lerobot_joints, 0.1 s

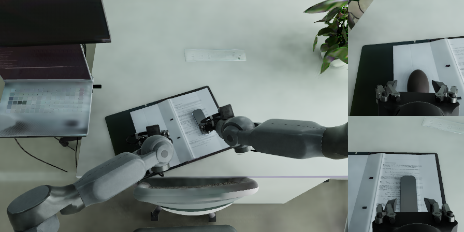R joints 25 58 -99 85 120 -7 26, 619 -102 80, 53 20 -82, 34 -94 0, 62. L joints 13 -59 48 -87 -102 12 -69, 577 123 72, 59 14 -79, 20 -98 -2, 78. Camera 114 52 1095, 47 -2 -88, -4 -100 0
{"right_j1.pos": 25.3, "right_j2.pos": 58.4, "right_j3.pos": -99.1, "right_j4.pos": 84.8, "right_j5.pos": 119.6, "right_j6.pos": -7.3, "right_j7.pos": 26.5, "right_grip.pos": 69, "left_j1.pos": 12.5, "left_j2.pos": -59.0, "left_j3.pos": 48.1, "left_j4.pos": -86.8, "left_j5.pos": -102.0, "left_j6.pos": 12.2, "left_j7.pos": -68.9, "left_grip.pos": 87}

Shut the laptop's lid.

{"right_j1.pos": 31.8, "right_j2.pos": 48.8, "right_j3.pos": -101.3, "right_j4.pos": 93.6, "right_j5.pos": 117.5, "right_j6.pos": -9.5, "right_j7.pos": 25.9, "right_grip.pos": 69, "left_j1.pos": 12.0, "left_j2.pos": -58.0, "left_j3.pos": 46.2, "left_j4.pos": -88.4, "left_j5.pos": -96.2, "left_j6.pos": 8.1, "left_j7.pos": -73.4, "left_grip.pos": 87}
